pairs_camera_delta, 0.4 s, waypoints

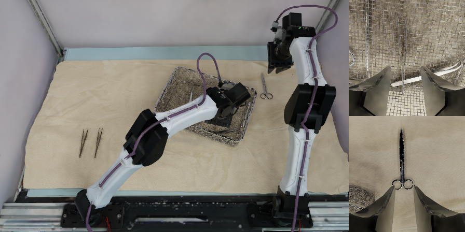R 388 -183 1063, 2 11 99, 100 -1 -2, 26. L 162 23 1028, 11 6 99, 97 22 -12, 41. Camera 934, -1 -52 -86

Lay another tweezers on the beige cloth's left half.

R: position x=+0 y=+0 z=+0 rotation rx=+0.1 ry=+0.0 rz=+0.0 grip=+1 | L: position x=-1 y=+3 z=+17 rotation rx=+0.5 ry=+0.8 rz=+0.0 grip=+1
